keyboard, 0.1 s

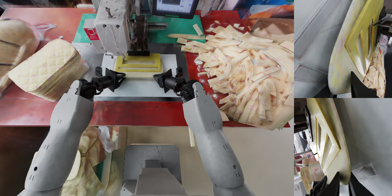R 49 485 302, -62 50 60, 27 86 -43, 12. L -127 489 309, 59 52 62, 27 -85 45, 18. Camera 516, 0 94 35, 100 0 0

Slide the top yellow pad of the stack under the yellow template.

R> f1 w3 x5 L> f1 w3 x5
